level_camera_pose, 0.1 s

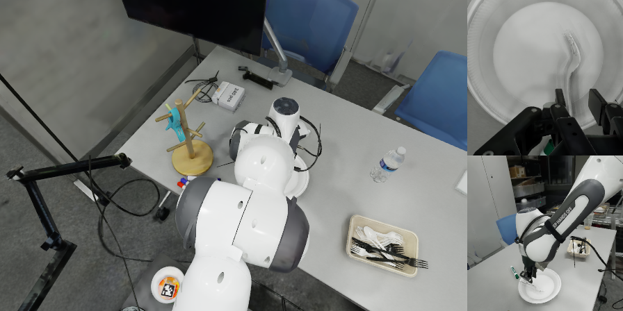R 150 988 553, 3 100 7, -91 0 42, 32. Camera 1068, 0 87 50, 100 0 0
R537747388503600507409500542032

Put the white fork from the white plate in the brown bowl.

R539750392504599510408500539032
